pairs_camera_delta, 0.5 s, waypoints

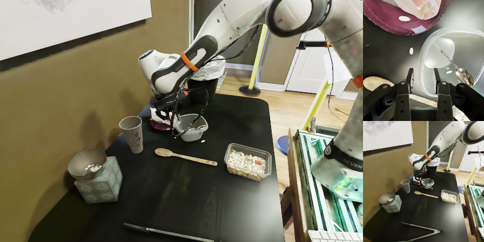R -36 -5 882, 29 72 63, 89 -44 10, 35. Camera 637, -3 -80 -59

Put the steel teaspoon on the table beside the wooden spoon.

position x=+59 y=-12 z=+12 rotation rx=-17.6 ry=-19.4 rz=-13.3
